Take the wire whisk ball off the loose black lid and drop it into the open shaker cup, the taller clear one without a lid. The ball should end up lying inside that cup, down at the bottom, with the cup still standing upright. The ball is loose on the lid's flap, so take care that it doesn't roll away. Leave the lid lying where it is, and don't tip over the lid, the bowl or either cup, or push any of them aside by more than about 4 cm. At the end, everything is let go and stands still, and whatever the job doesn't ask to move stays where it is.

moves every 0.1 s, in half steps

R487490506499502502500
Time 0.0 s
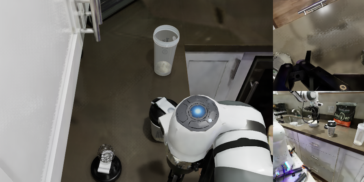C553 R526697327502600508458508409088e638593312

R474480512499504506500
R436456529497512512500
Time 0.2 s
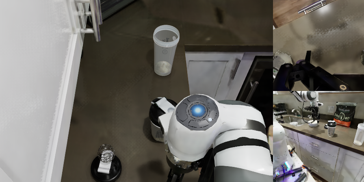C553 R525696328501600508458507410088e638593312

R398432546495518520500
R360424563493524526500
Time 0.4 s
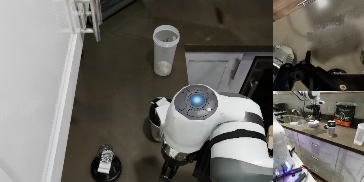C553 R519691331496600507454505411088e637593313

R336426572492526528500
R322458575490528529500
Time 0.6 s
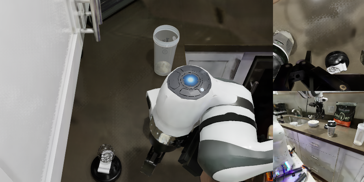C553 R509685337489599507449500414088e632593315

R315486575490528529500
R334522563490526524500
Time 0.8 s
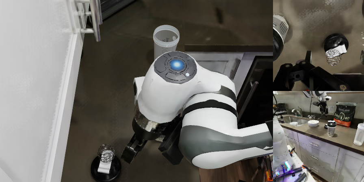C553 R497684342481598506444495417088e625594318

R355544551492524521500
R394544532495516513500
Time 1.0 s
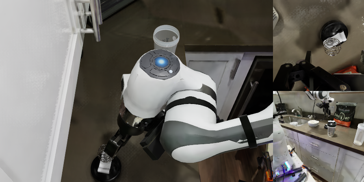C553 R487688346477597505440490420088e617596322

R427532521498510508500
R457510514500506504500
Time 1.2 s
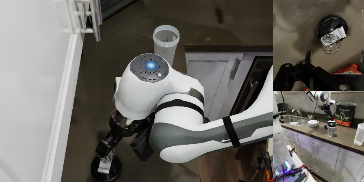C553 R482692347476597504439488421088e612598324

R473494510501506503500
R483486509
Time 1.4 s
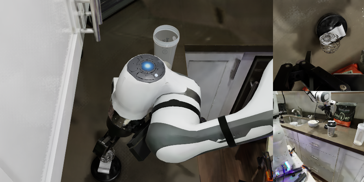C553 R481693347476597503439487422088e611598324

R488486509
R489488507
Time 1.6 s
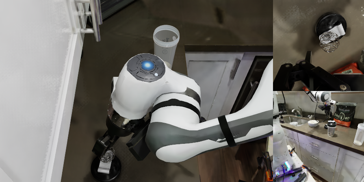C553 R481692347475597504439487422088e611598324

R490490508
R491492507
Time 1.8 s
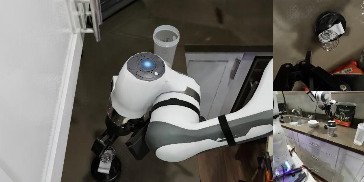C553 R480691348475597504438487423088e611598324

R494496506
R498500503
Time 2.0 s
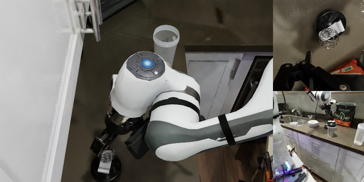C553 R480691348474597505438487423088e611598324

hold
hold
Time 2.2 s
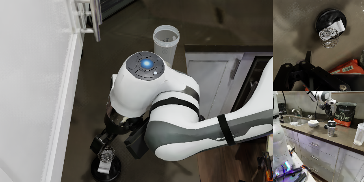C553 R480691348474597505437487423088e611598324

hold
hold
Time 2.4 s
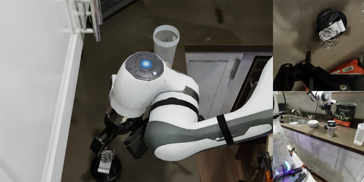C553 R480691348475597505437487423088e611598324

hold
hold
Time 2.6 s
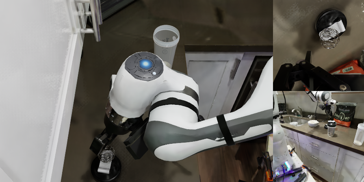C553 R480691348475597505437488423088e610598324

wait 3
R500512500
R501526498
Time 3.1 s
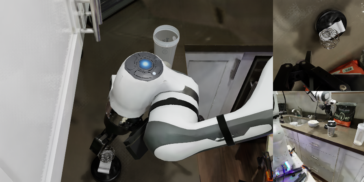C553 R480691348475597505437488423088e610598324

R494554499
R488580500
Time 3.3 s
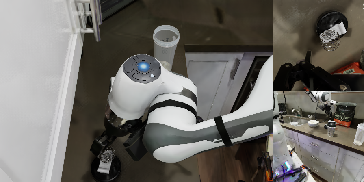C553 R480694348476597505437488423088e609599325

R480594502
R477598503
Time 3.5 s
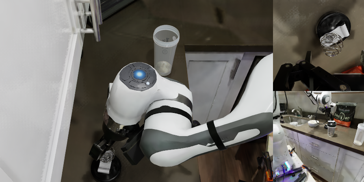C553 R478701348477597505437489423088e606601326

R480586502
R485570502
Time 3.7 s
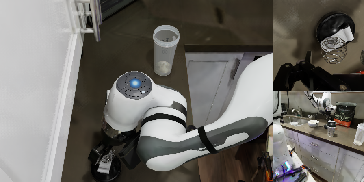C553 R477708348477597505437489423088e602603327

R489546503501500505500
R492526502501500505500
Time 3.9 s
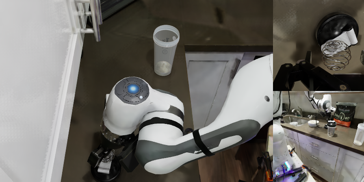C553 R476712349477597505437489423088e600604328

R496510500500500507500
R497502501500500507500
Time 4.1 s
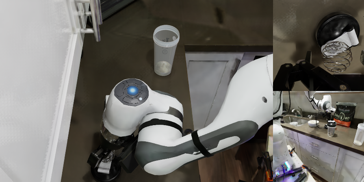C553 R476713349477597505437489423088e599604328

R498500499501500505500
hold
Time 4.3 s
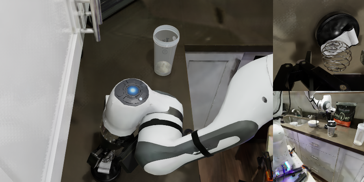C553 R475713349477597505437489423088e599604328

hold
hold
hold
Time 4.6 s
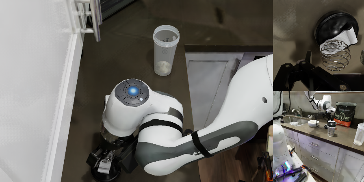C553 R475712349476597505438488423088e599604328

R504502500
R506502501499500502460
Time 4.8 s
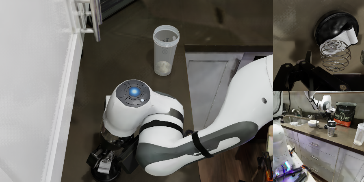C553 R475713349475597505438488423088e599604328

R506500501499500502460
R504498500500500500460
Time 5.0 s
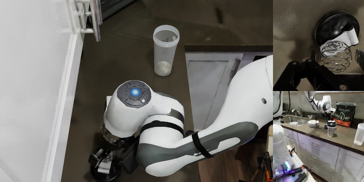C553 R475713349475597505438488423066e599604328

R505496499500500500460
R504494500500500500460
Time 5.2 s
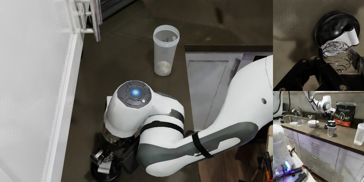C553 R475713349475597505438488423051e599604328

R504494500500500500460
R504494500500500500460
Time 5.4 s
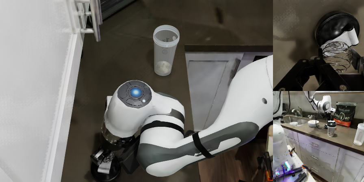C553 R475713349475597505438488423051e600604328

R504496500500500500460
hold
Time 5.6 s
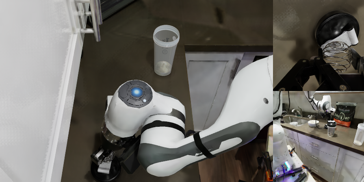C553 R475713349474597505438488423051e600604328

hold
hold
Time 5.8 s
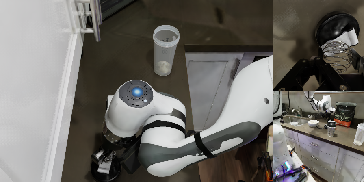C553 R476713349474597505438488423051e600604328

hold
R500490500
R502478501
R510450511
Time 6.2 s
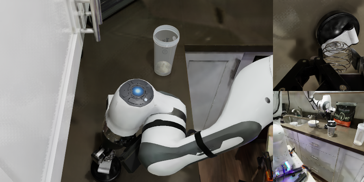C553 R475711349474596506437488423051e601603328

R518424520
R537396548498502496490
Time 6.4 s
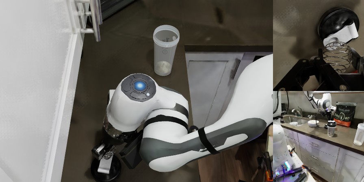C553 R477706352474596507436488424051e604602327

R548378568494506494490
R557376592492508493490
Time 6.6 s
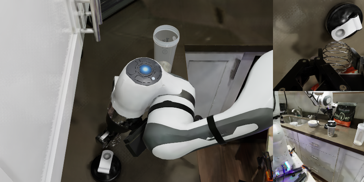C553 R481698358475597508434489426048e608599327

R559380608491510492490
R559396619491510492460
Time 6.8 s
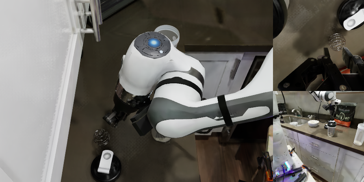C553 R487688367477597509430490429023e613598326

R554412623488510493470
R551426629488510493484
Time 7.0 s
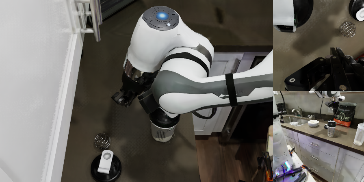C553 R493682378479597509427491432003e616597327

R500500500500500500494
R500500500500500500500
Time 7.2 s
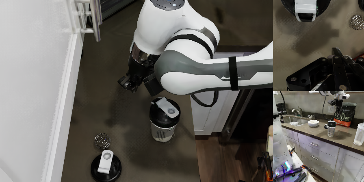C553 R495679383480598509425491434000e617597328

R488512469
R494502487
